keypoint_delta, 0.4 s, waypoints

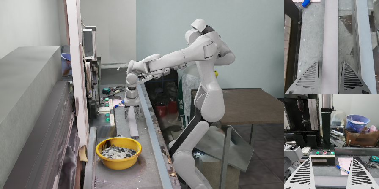R -27 636 2056, -93 37 -9, -10 -2 99, 119. L -72 846 1871, -2 97 25, 99 0 10, 75. Camera 871, 0 34 94, 100 0 0

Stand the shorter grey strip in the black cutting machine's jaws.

L499504500503501500495500499
